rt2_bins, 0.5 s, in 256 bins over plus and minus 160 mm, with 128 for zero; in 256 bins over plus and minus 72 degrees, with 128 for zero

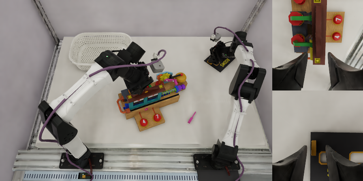R 573 -375 42, 53 49 -69, 70 -71 3, 39. L 249 45 246, 21 -49 -84, -93 -37 -2, 41. Camera -182 46 958, 50 1 -86, 1 -100 -1

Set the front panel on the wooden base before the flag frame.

0 128 128 129 128 128 128 157 128 128 128 128 128 128 139
